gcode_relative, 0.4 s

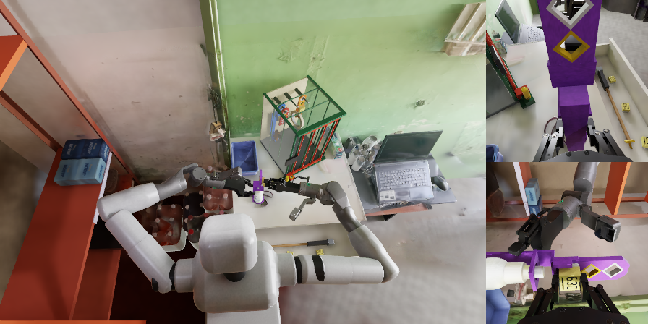R 353 -133 271, 25 97 1, -2 0 100, 25. L 361 -79 199, -6 -91 -42, -100 7 0, 30. Camera -133 -25 1241, 52 -1 -85, -5 -100 -1

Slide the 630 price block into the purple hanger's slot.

T1 G91 G1 X-0.6 Y0.3 Z-0.2 A0.0 B0.0 C0.0 S0.0
T2 G91 G1 X-0.1 Y-0.3 Z0.3 A0.0 B0.0 C0.0 S0.0
